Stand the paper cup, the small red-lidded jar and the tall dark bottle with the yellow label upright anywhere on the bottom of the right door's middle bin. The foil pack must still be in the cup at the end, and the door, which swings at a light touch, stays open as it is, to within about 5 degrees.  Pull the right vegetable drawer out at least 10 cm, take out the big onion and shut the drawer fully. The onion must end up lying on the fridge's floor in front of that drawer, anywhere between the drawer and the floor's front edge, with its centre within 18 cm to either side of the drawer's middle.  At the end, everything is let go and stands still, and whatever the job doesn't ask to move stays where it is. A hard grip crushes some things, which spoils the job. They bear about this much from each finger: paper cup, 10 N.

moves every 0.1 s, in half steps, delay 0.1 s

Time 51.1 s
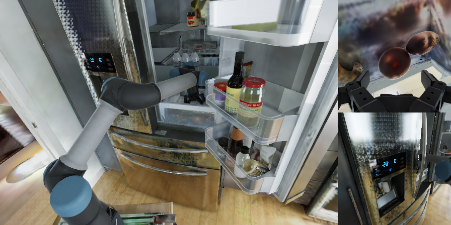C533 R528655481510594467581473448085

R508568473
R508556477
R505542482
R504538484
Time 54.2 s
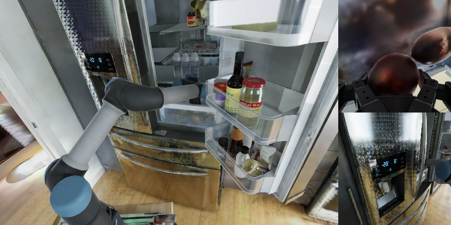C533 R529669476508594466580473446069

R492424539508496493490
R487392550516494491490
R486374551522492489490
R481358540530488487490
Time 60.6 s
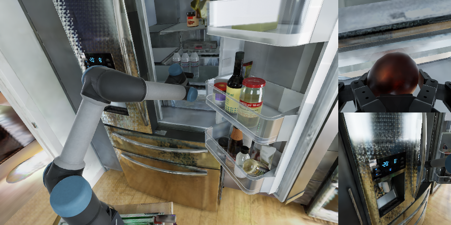C533 R520641512529584546585500447069

R481570421453494527490
R487598424443492533490
R491612438443492533490
R497602464463494523490
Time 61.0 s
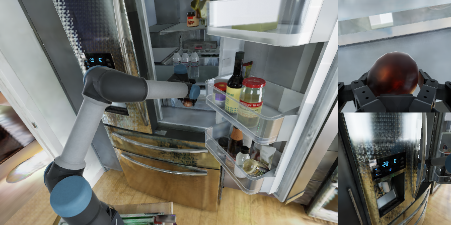C533 R517655500512597520587500451069

R499582481480496512490
R500560496
R501552498
R501530498500500500516
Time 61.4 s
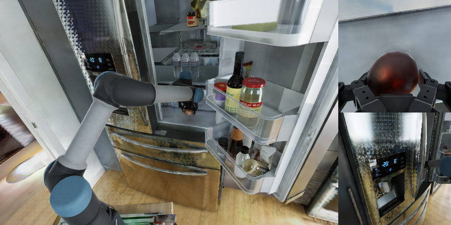C533 R516669496504600508588500453069

R501514498500500500516
R499504497500500500516
R499504497500500500507
R499504497
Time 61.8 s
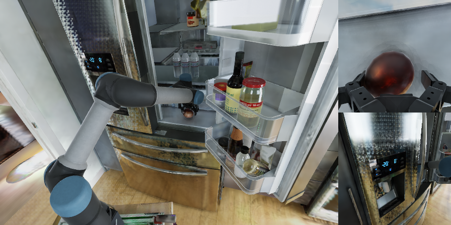C533 R516672496504600508588500453085

hold
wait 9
R500484500
R500468500
R495440493504502497500
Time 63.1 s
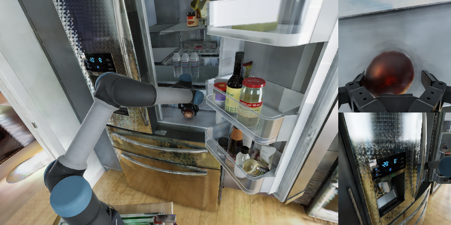C533 R516670496504600508588500453085

R492420486507502495500
R483404473516504491500
R476400464520502488500
R471406457524504486500
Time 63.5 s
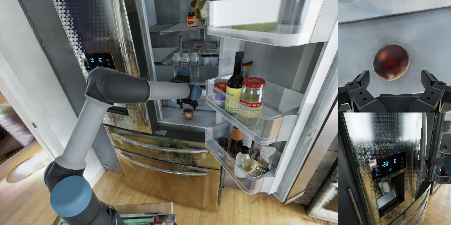C533 R514658493508599514588500452085

R469414456524504486500
R474438463522504489500
R479454472516502491500
R489478487509502496500
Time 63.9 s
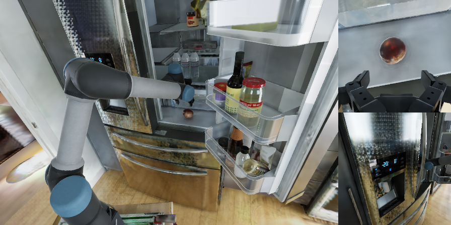C533 R509643485516594528587500450085

R496490495
hold
hold
hold
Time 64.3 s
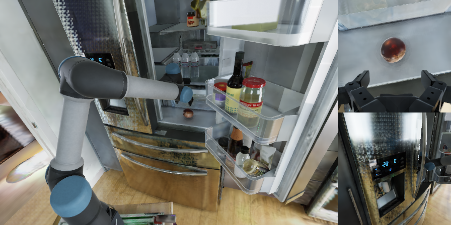C533 R508642484517594530586500449085

hold
hold
hold
hold
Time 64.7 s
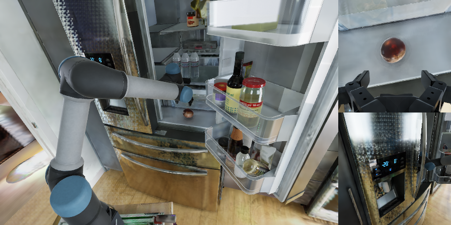C533 R508642484517594530586500449085

hold
hold
hold
hold
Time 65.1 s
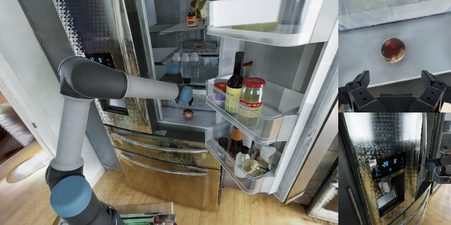C533 R508642484517594530586500449085

hold
hold
hold
hold
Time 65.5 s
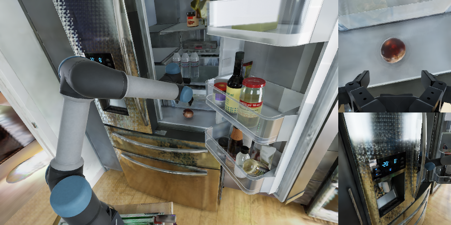C533 R508642484517594530586500449085

done
